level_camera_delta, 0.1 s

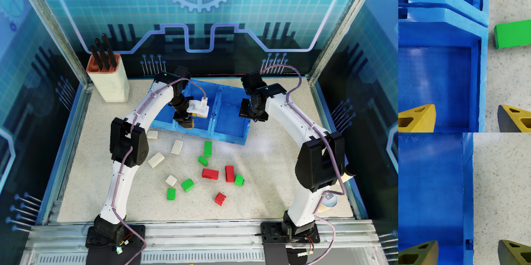R 209 766 540, 6 92 39, 97 3 -22, 47. L -22 804 540, 41 91 -3, -20 6 -98, 46. Camera 918, 0 86 51, 100 -1 0

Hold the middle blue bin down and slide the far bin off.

R502500497498501498499 L503502488494503499499
